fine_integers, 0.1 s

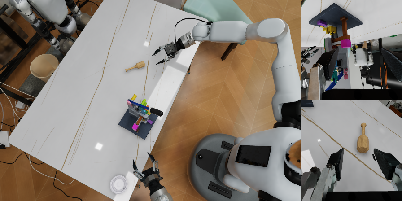R 674 -351 79, 64 61 -48, 77 -56 31, 56. L 505 199 151, 70 -54 -47, 65 75 11, 77. Camera 450 205 1100, 13 -28 -95, -91 -41 0
67408,-35106,7887,-21505,-13466,-14760,5640,50488,19890,15093,7929,19222,-3295,7740

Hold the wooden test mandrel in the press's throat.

71651,-35003,5758,-22229,-10560,-13274,5544,47205,22301,15501,8410,18458,-3598,8428
